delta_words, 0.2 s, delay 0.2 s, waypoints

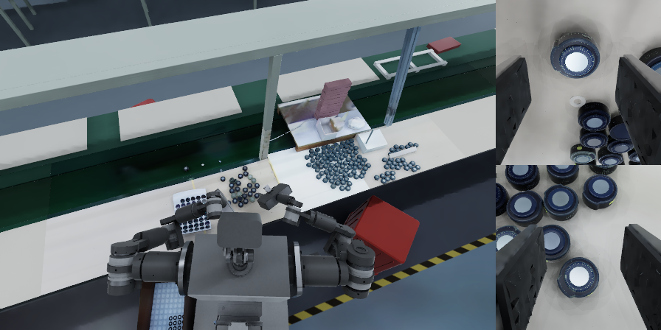R 101 1219 566, -39 76 51, 79 -1 62, 37. L -69 1231 464, 20 97 14, -56 -1 83, 42. Camera 1278, 1 86 52, 100 -1 0

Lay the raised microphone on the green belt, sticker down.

R up 1 away 1 tipaway 0 close 1 L right 2 down 5 away 1 tipaway 0 close 1
